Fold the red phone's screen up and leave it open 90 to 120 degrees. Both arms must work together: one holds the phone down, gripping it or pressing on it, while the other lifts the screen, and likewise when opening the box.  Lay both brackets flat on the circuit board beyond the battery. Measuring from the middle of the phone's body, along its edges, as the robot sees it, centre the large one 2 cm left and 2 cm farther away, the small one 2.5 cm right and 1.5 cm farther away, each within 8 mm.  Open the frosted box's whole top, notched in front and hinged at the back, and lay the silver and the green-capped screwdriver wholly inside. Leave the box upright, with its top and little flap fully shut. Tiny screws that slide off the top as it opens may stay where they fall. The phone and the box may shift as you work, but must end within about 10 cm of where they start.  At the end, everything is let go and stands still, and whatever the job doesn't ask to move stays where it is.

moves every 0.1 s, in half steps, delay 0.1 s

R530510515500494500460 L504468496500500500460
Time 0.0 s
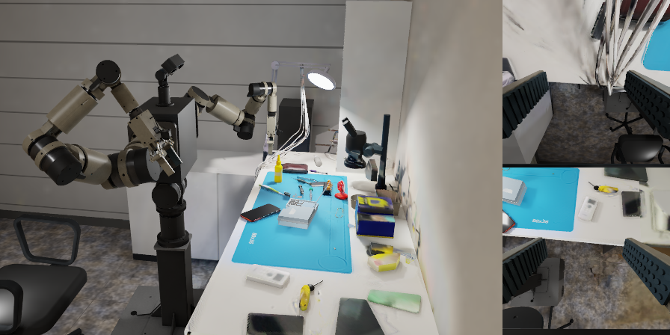C520 R446617572554584492489497401077e367587545 L524683810499600500489500401077e497643845

R558522532500490500460 L505438491500500500460
R579532543500486500460 L510412485500500498460e520410500
R594538552502484500460 L512398479500502498460e516390500
R594542552500484502467 L514410460495508493466
R594540552500482500480 L513430438492514487478
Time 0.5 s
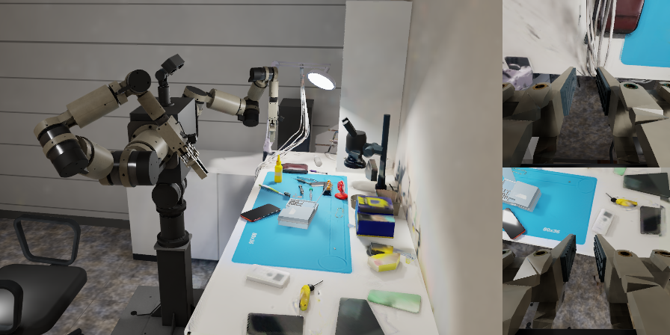C520 R469625585557583500502499400002e378578547 L526661804501600499486499401004e501628841

R597542553500482500500 L512452408490522481500
R594542552500484502500 L511472384485528478500e514480462
R594542552500482502500 L510484376483530476500e514494460
R596542551500482500500 L510492372483532474500
R596542551500484500500 L505498367485534474500
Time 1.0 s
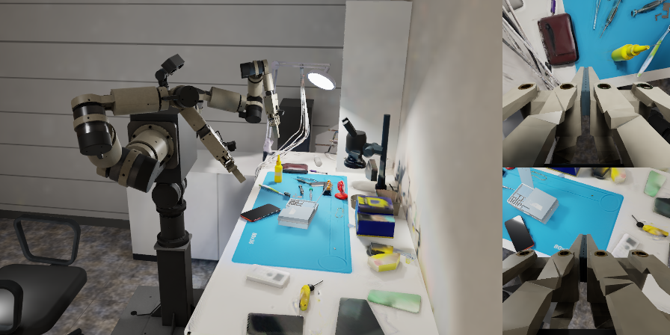C520 R497635600557581511520499402000e402567552 L530653773521596482460491409000e505624828

R596542551500482500500 L503500367485534476500
R594544552500482502500 L501504367483532478500
R595542554502484502500 L499510367485530476500e502556415
R599540553502482500500 L494516372487528477500e496566412
R597542553500482500500 L484524373488528481500
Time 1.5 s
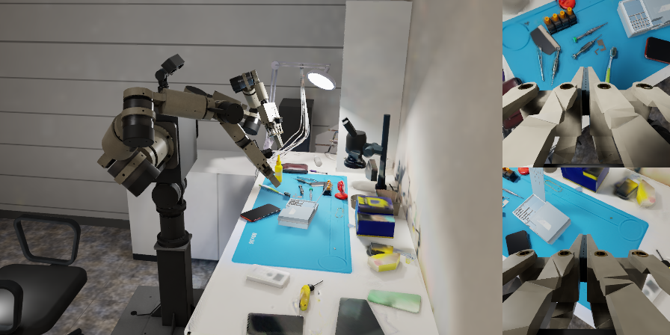C520 R525645615555581521536500407000e431567559 L530654736534585460432493427000e506635810

R595542556500484500500 L483534383490522483500
R599542557502482500500 L477542388490520485500
R599540555502482498500 L470552397493518489500e468578431
R597542555500482500500 L467560403493514491500e459586426
R595544558500482500500 L458564398493514493500
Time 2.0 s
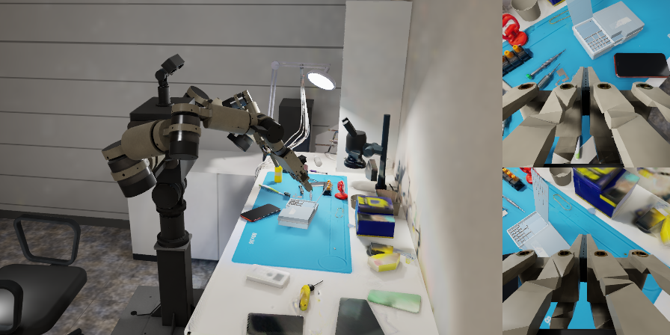C520 R553655629552580531552499414000e459580570 L524666705537575446420497441000e500651793

R597540557502484500500 L463564402495514491500
R587542561502484500500 L469552423495510493500e448566448
R580538563502484500500 L477538442495508494500e437568445
R560534566502488500500e546552601 L482522468
R544532571502492500500e532544607 L493508495
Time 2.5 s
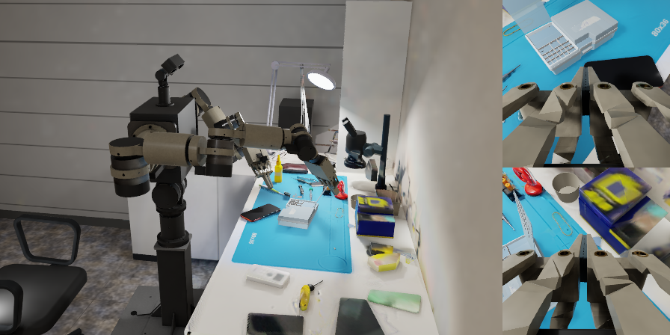C520 R576665645548578539563501422000e478598589 L518678687537570439415500448000e489666781

R529528563
R515524575 Le484510486
R509518557 Le482512484
R505514544
R502506522
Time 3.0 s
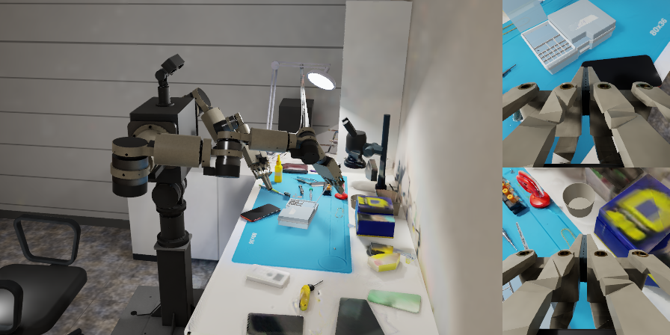C520 R582670660547579540564500423000e482607609 L517678687537570439414500448000e487668780

R499502508
hold
hold
hold
hold
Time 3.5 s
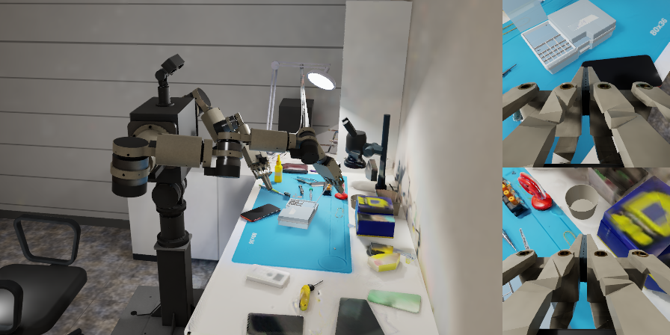C520 R582670661547579540564500423000e481607611 L517678687537570439415500448000e487668779

hold
R485498506
R467494514
R457484513
R451478514
R449476514
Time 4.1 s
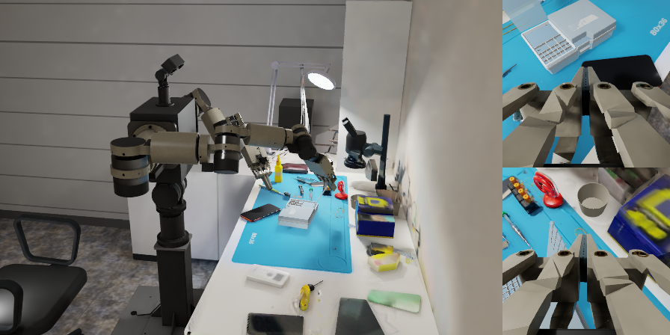C520 R572668665547579540564500423000e479598603 L517678687537570439415500448000e487668779

R447478516
R447484516e475448489
R447492516e473452493
R447502514
R446508518
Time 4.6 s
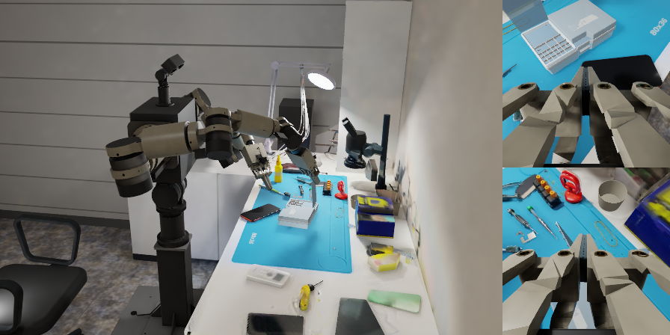C520 R558665671547579540564500424000e473586598 L517678687537570439415500448000e487668779

R447518516
R449524516
R453530513
R457538513
R463544512
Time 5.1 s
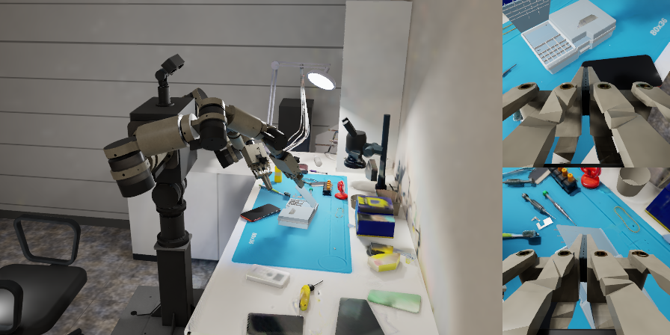C520 R544672675547578540564500423000e470581599 L517678687537570439415500448000e487668779

R465548510
R475546507
R484542504
R492530501
R496518500
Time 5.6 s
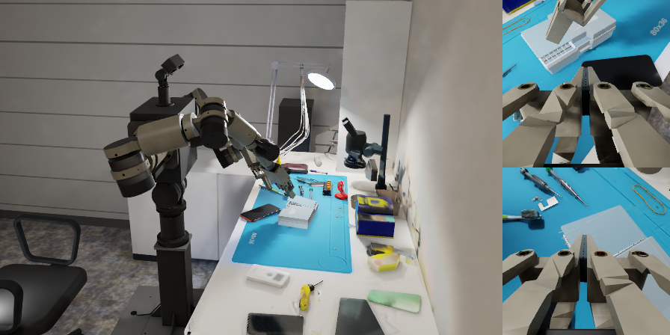C520 R539683677547579540564500424000e470581602 L517678687537570439415500448000e487668779

R498508500
hold
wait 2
R499480488500498500540
R496460478500494500540
R505456455502474498540
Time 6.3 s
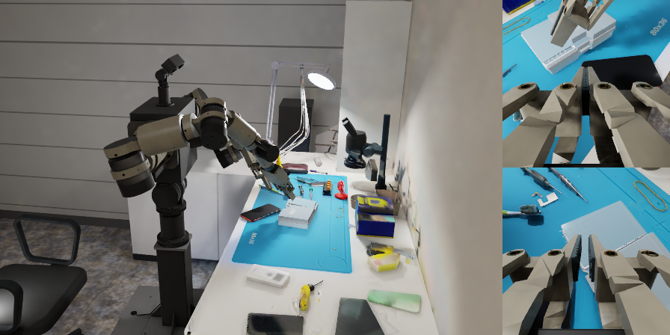C520 R538680675546579541566500425027e471585595 L517678687537570439415500448000e487668779

R514458432504454498539
R521474419506452499525
R519490421506450499513 Le491504489
R519496419506450499500 Le489506489
R519498421506450497500
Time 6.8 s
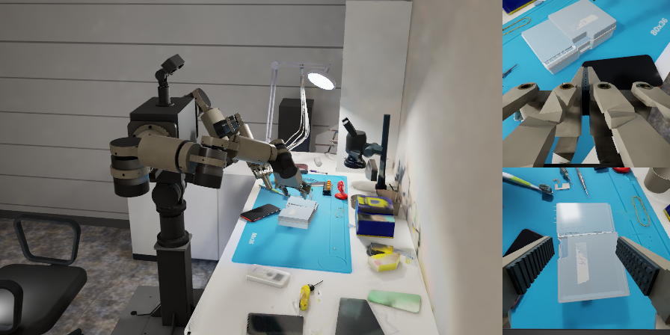C520 R541674654521577560594500466066e474602572 L517678687537570439414500448000e485669778

R518502424506452499500e526536531 L501510476
R516506430504454498500 L502522449498500498500
R513540452502468498500 L502534429496502496500
R509572477502482500500 L503542417
R503572490502492500500 L503536433498500498500
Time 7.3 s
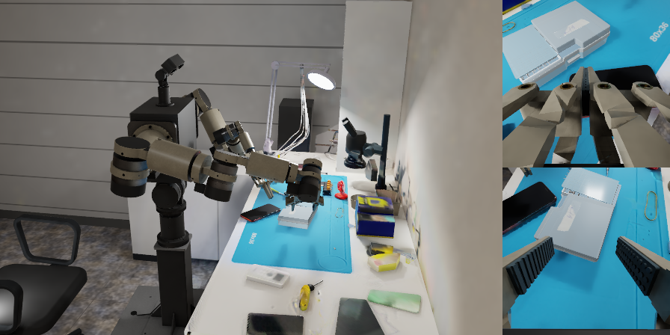C520 R545682637499575566600500502066e480614581 L518685672537568437414500449000e483669774

R500564504 L500524448
R498532498e503520510 L499514474
R498508500 L500502496
R500504496
Re503504510
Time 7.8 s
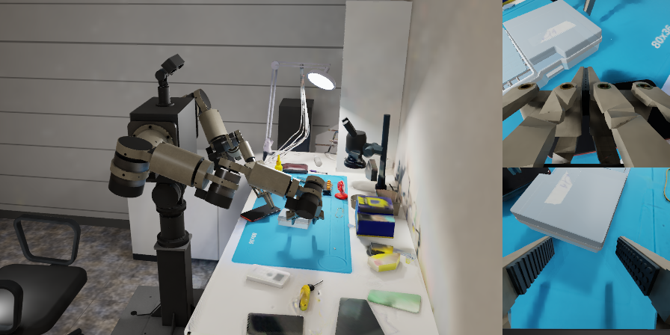C520 R544690638499574567600500502066e482621586 L518688665538567437414500449000e479669769

hold
hold
hold
hold
hold
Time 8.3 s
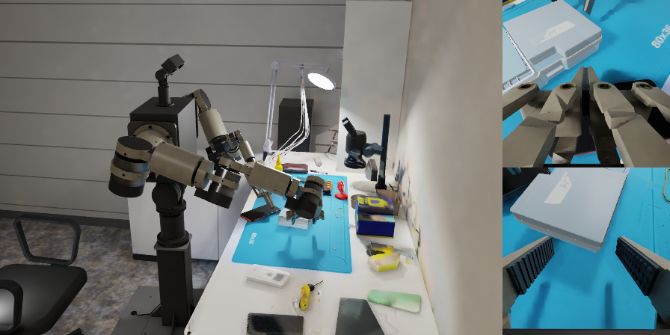C520 R544690638499574567600500502066e482621586 L518688665538567437414500449000e479669769

hold
hold
R498508502 L505504493
R496518504 L508508485
R494522505 L512510481
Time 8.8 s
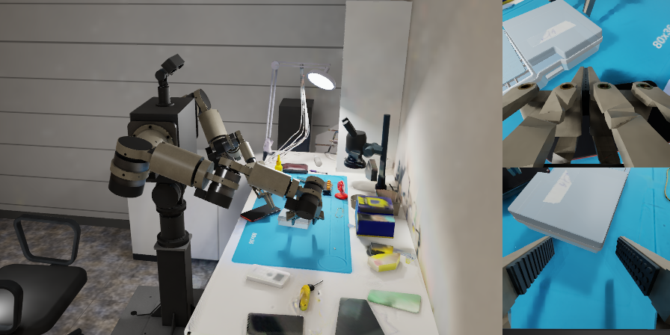C520 R544692638499574567600500502066e482621585 L519689664538567437414500449000e479668768

R493524507 L516512480
R493514509 L516510484
R493506511 L515506488
R495502509 L511502495
R497500506e498488504 L508498497
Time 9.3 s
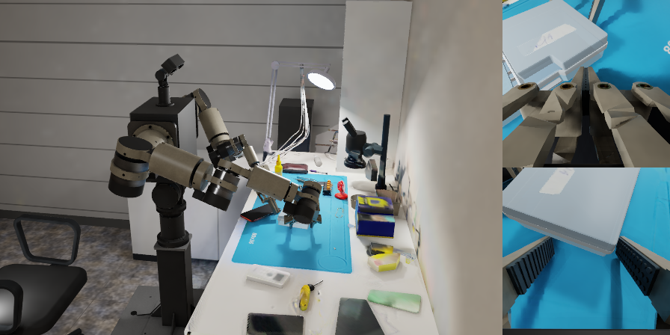C520 R543696641499574567600500502066e481621583 L523691660538567437414500449000e480666767

Re501490508 L504498498
R498504496
hold
hold
R500498500500500500482
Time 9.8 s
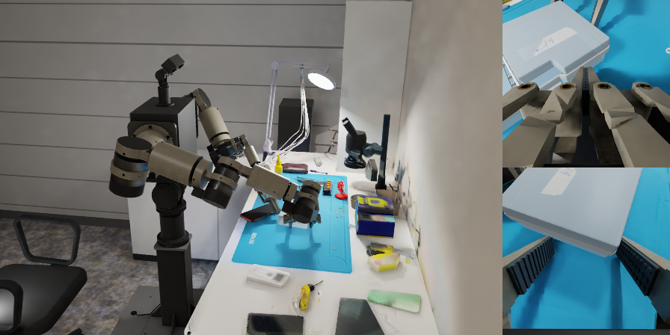C520 R542696641499574567600500502066e481620584 L524691660538567437414500449000e481665767

R500496500500500500482
R500498500500500500487
R498500502500500502489
R498500502500500502490
R498500502500500500490
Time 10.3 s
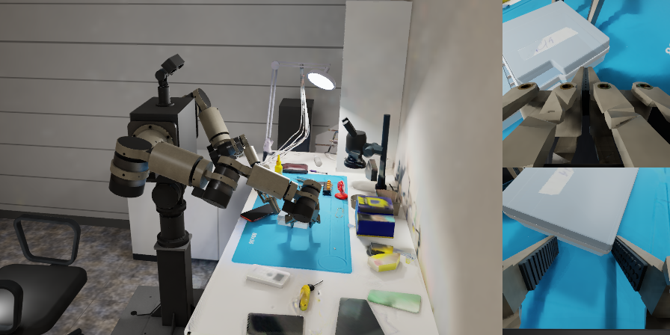C520 R543695641499575567600500502058e481620584 L523691660538568437414500449000e481665767

hold
hold
hold
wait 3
L502498500
L502494500
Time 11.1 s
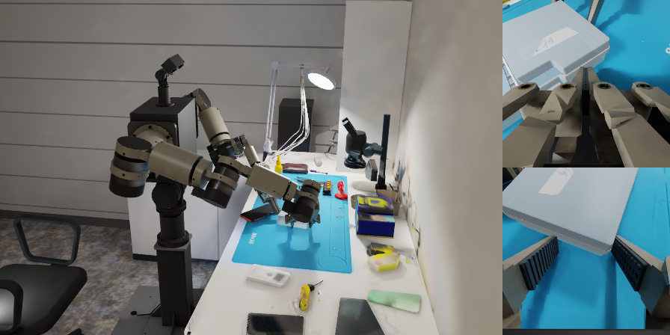C520 R543695641499575567600499502058e481620584 L523691660538568437414500449000e481664767

L502488500
L502486500
L504484500
L504482500
L506480499
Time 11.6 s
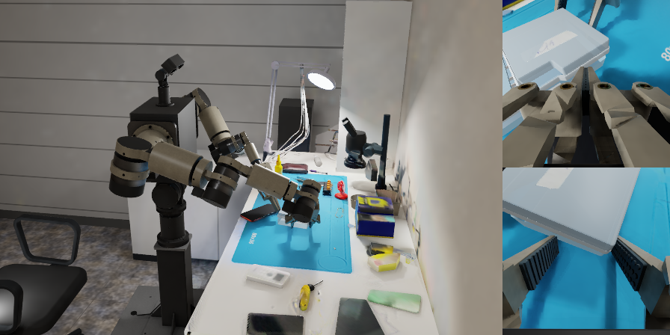C520 R543695641499575567600499502058e481620584 L524687660538568437414500449000e483661767

L506480497
L506482497
L508482499
L506486499
L506488497
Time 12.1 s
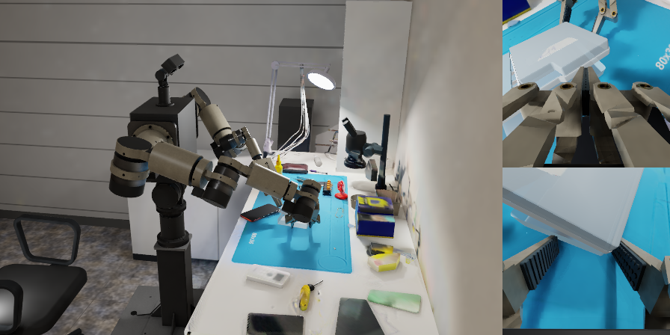C520 R543695641499575567600499502057e481620584 L525682659538567437414500449000e485657766

L504494500
hold
hold
hold
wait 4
R496500500500500500514
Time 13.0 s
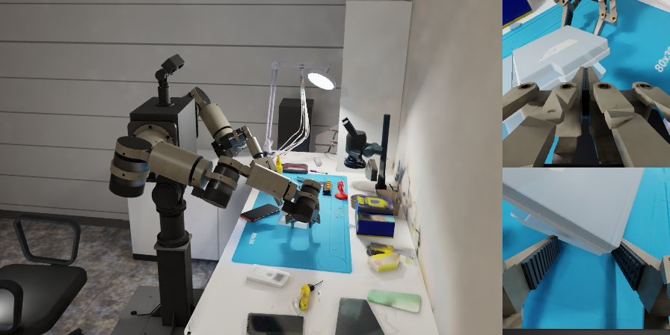C520 R543695641499575567600499501057e481620583 L526682659538567437414500449000e486656767

R496498498500500500512
R494494479500500502508 L494500503
R491490459 L487502508
R485488453502504500460 L483504514496502498500e487534510
R477486454502508498460 L484506518494502497500e486544516
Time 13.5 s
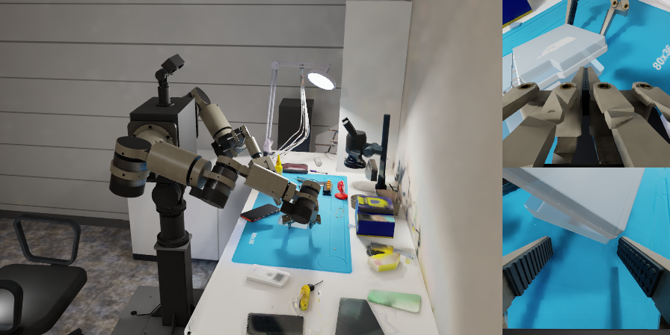C520 R541694635499574567600500501063e479617578 L524682660538567436414500449000e486658768

R463486478506520497460 L497510523489504495500
R452486505508530499461 L509510525485508492500
R444486520510534501475 L512514513489504493500
R443488529510538501491 L512518499494502497500e474534503
R457490527508530501500 L511516491e472522487
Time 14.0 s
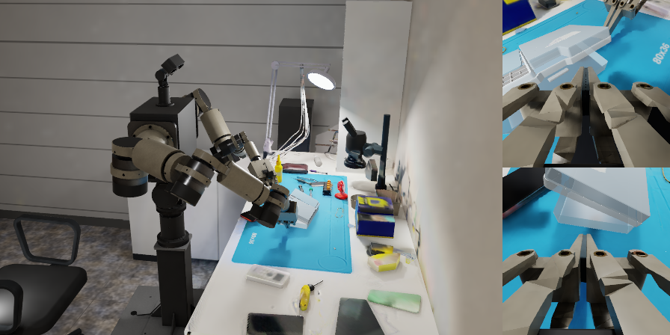C520 R528691636520569569596499472000e464606555 L525684664539557428412501453000e483670776

R471492531508520499500 L508516485
R489496531504512500500 L508512481
R502498532 L510512483
R505500528 L509510487
R506500519 L505508489e488502485
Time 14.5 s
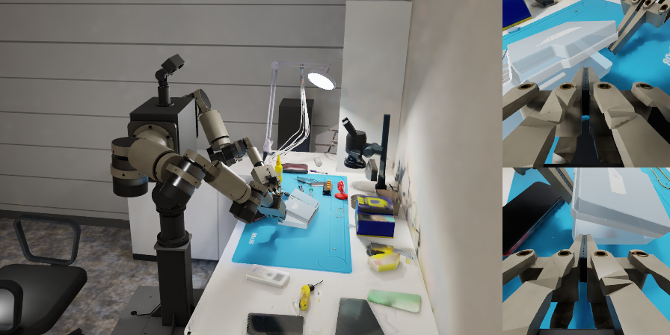C520 R525689644528567569593500463000e460604551 L528688660539557427412500453000e480672773

R503500510 L501506494e487504489
L500506498
L500504500
L500504502
hold
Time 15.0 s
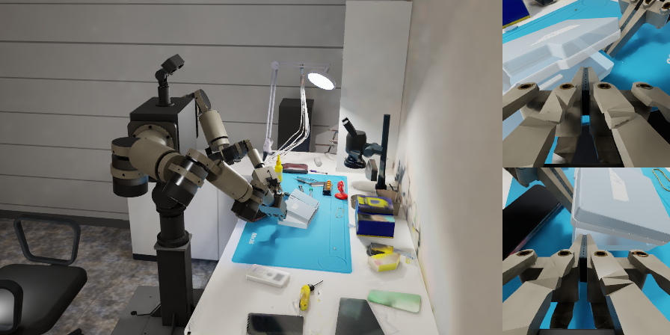C520 R526689645528567569593500463000e462604553 L528689659539557427412500453000e478672772

hold
hold
hold
hold
L500502500
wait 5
L500502500
hold
hold
hold
hold
R506488497
R511476495
R515466494
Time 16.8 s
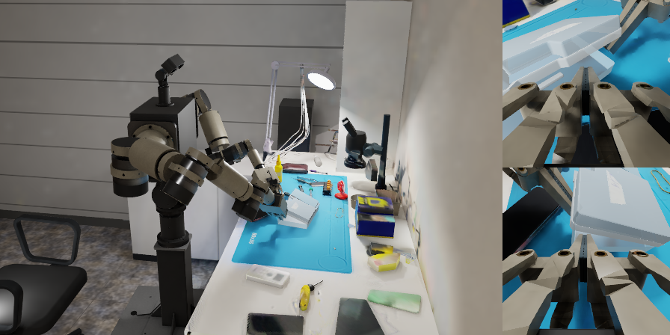C520 R527687645527567569593500463000e461602553 L528689659539557427412500453000e478672772

R517458494
R521458492
R523462489
R529466489
R533468488
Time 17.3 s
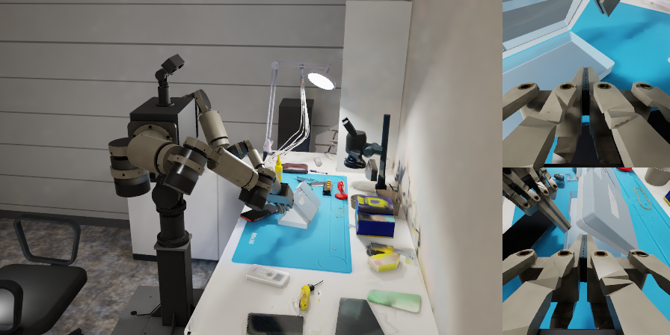C520 R533677642527567569593500463000e461597556 L528689659539557427412500453000e478672772

R535470486
R537474486
R540480483
R541484485
R533490488
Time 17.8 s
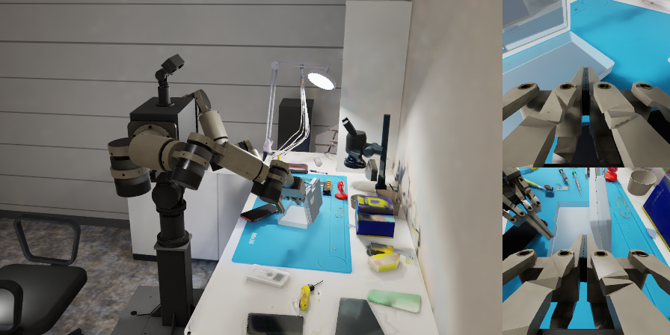C520 R543670638527567569593500463000e464595560 L528689659539557427412500453000e478672772

R525494491
R513496494
hold
hold
hold
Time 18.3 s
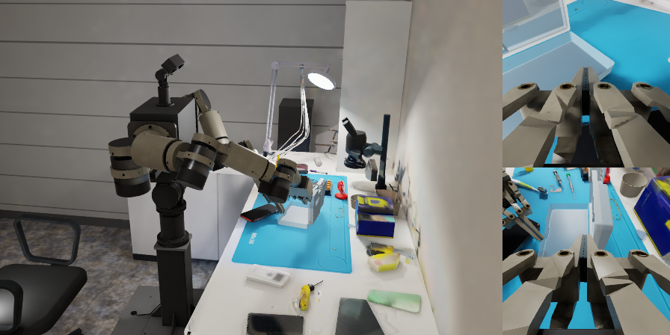C520 R546669637528567569593500463000e465595562 L528689659539557427412500453000e479672773

R492500485 L497484506
R484500470 L493466513
R500496464494512503500 L509470543504506502532
R518492464489522507500 L524478572508514503532
R542486477481532510500 L539486592510518501526
R559482489477540513500 L548494603510520501508
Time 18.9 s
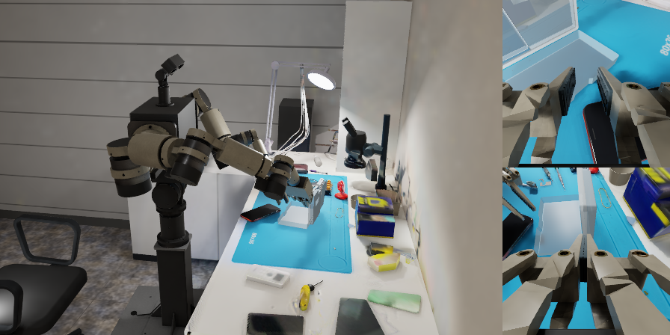C520 R550668628534574558585502447000e464591565 L531684674530562427407501462031e487668782

R554484514483530510500 L553500609512520503500
R550490531487520508500 L551496609512520503500
R540494552492512503500 L550494607512520503500
R532498571 L550498607512520503500
R530502573 L550496607512520503500
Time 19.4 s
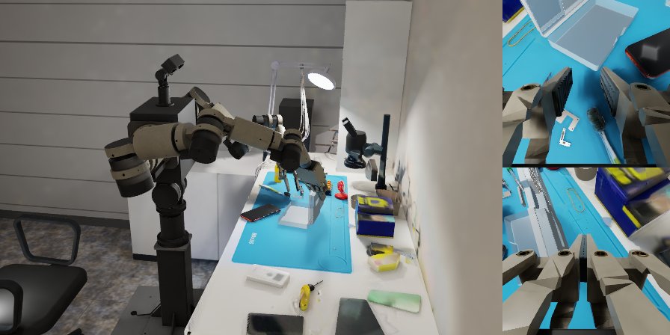C520 R563665638539581543574500433000e471587586 L544684703512571431401501483032e499658802

R531502577 L550496607512520501500
R531502577 L540496584508516501500
R531500577 L529496563506512501500
R522502566 L516498532504506502500
R518504548 L505496506
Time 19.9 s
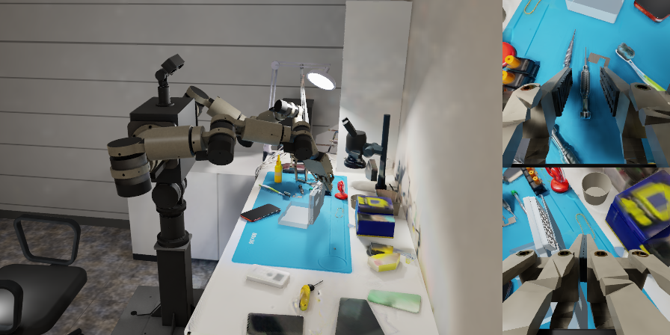C520 R571665658539581543574500433000e477595603 L553684724502577436400500497032e504647810

R509502523
R501502506
hold
hold
L500516496
L499534494
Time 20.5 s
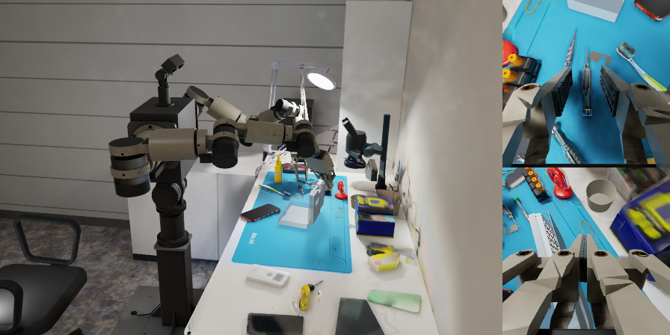C520 R572665661539581543574500433000e479599608 L553685723502577436400500497032e504647810

L497540494
L498536496
L498528500
L498520500
L500512500
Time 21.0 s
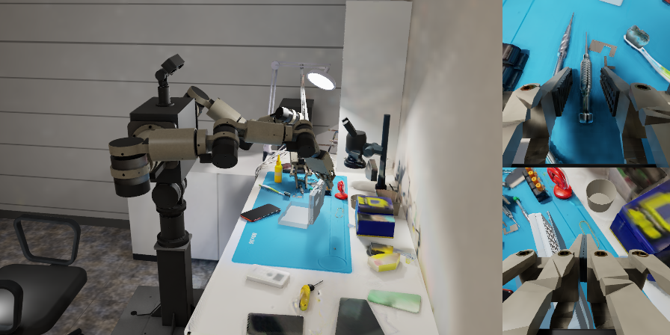C520 R572665661539581543574500433000e479599608 L553693723502577436400500497032e503652810

L500506500
hold
hold
hold
hold
L500500500498500498469
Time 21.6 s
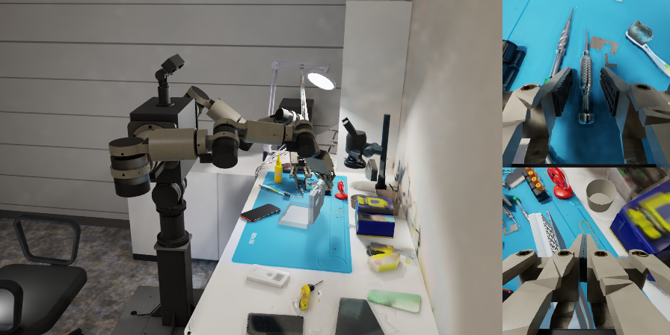C520 R572665661539581543574500433000e479599608 L553694723502577436400500497032e502652810

L500500500498500498469
L500502500500500500479
L500500500500500500487
L500500500500500500487
L500500500500500500487
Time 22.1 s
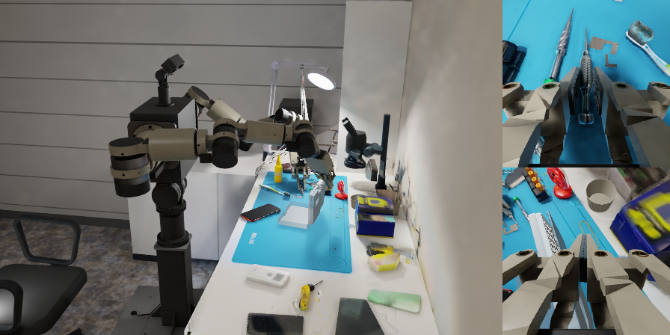C520 R572665661539581543574500433000e479599608 L553694722502577436400500497014e502653810

hold
hold
hold
hold
L500476500
L500452498
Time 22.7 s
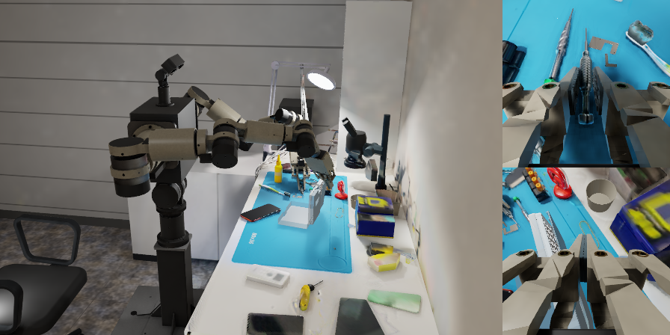C520 R572665661539581543574500433000e479599608 L552692723502577436400500497014e502652809

L501454472500498496490
L500464446499496492490
L498476426501496490490
L498486416501494488490
L496490414501494488490
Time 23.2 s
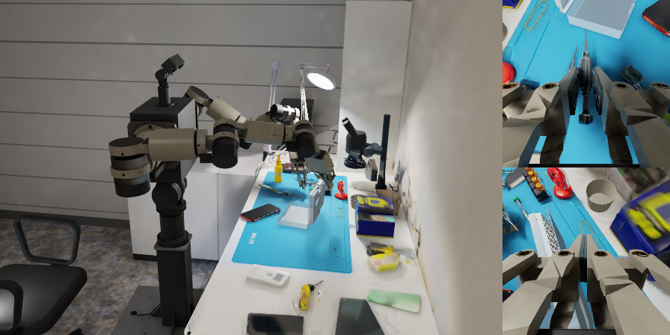C520 R572665661539581543574500433000e479599608 L553684707511576436401508493014e503648800

L494490414501494490490
L495492416499494490490
L493496416499496490490
L486504415501498494490
L483510417
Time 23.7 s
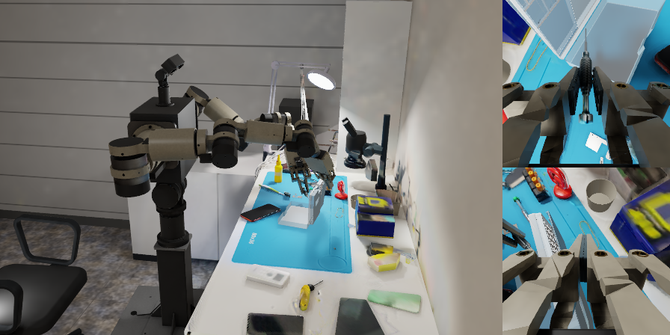C520 R572665661539581543574500433000e479599608 L551683684520575437402517488014e500645784

L482516428
L481522438
L487530459
L491532475
L494528487
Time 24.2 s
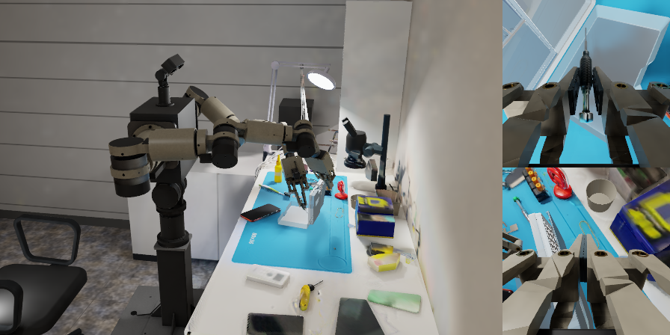C520 R572665661539581543574500433000e479599608 L548690670521575438402517488014e495642772

L495522493
L498512496
hold
Le505500507
Le505500507
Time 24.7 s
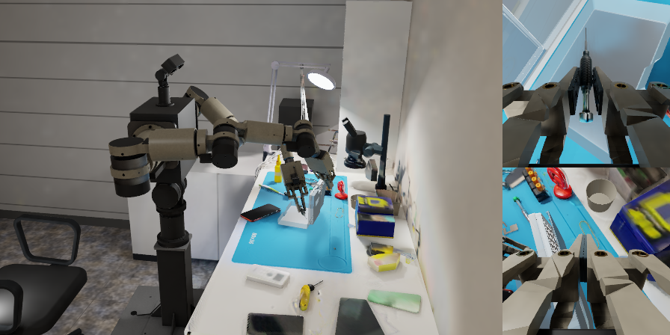C520 R572665661539581543574500433000e479599608 L547693669520575437402517489014e494643770

hold
hold
L500500500500500498514
L500500500500500498510
L498500500500500500508
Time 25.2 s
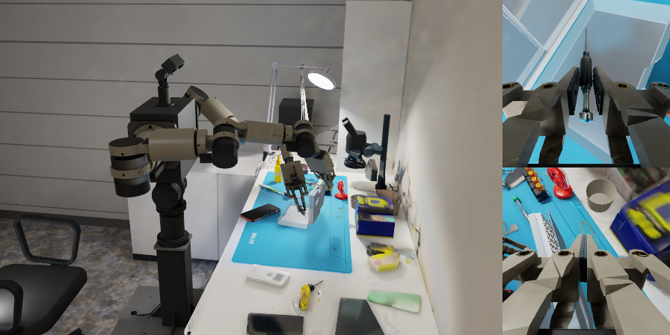C520 R572665661539581543574500433000e479599608 L547693669521575437402518488023e494643771

hold
hold
hold
hold
hold
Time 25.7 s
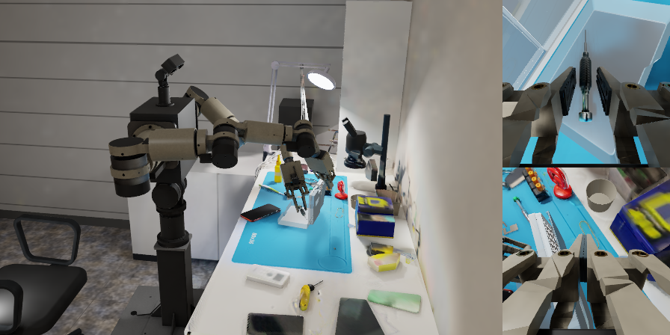C520 R572665661539581543574500433000e479599608 L547693669521575437402518488023e494642771

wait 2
L500482502
L498462504
L504454520500500502506
L510454535500500504506
L521474560503500506505
